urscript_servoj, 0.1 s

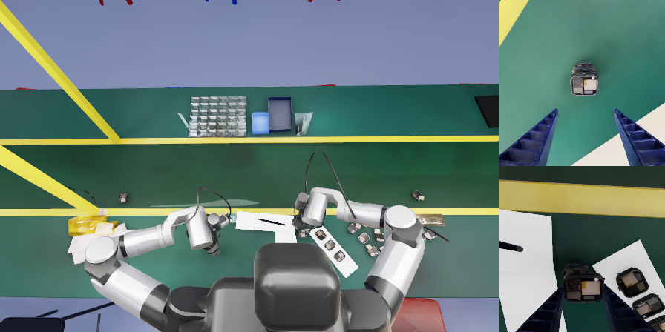R joints -74 -54 87 -103 -76 67 -25, 315 -172 51, 1 -1 -100, 7 -100 1, 44. L joints -49 76 -56 -135 71 85 64, 235 233 136, 0 1 -100, -72 -69 0, 66. Camera 53 45 1259, 42 2 -91, 0 -100 -2
servoj([-1.2923, -0.9489, 1.5098, -1.7927, -1.3250, 1.1616, -0.4377]) # right
rq_move(146) # right
servoj([-0.8587, 1.3218, -0.9702, -2.3596, 1.2438, 1.4776, 1.1106]) # left
rq_move(92) # left

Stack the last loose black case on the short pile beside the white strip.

servoj([-1.2803, -0.9407, 1.5104, -1.8169, -1.3014, 1.1624, -0.3415]) # right
rq_move(255) # right
rq_move(93) # left
